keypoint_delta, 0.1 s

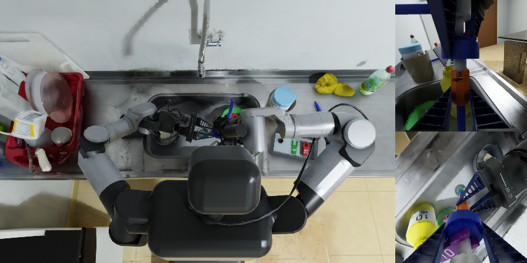R 81 934 326, -30 93 23, -68 -38 63, 56. L 63 990 343, 97 2 -22, -22 16 -96, 28. Camera 1218, 0 94 33, 100 0 0

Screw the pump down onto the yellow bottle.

R499503501473485524528516473 L500500500507495526495504472
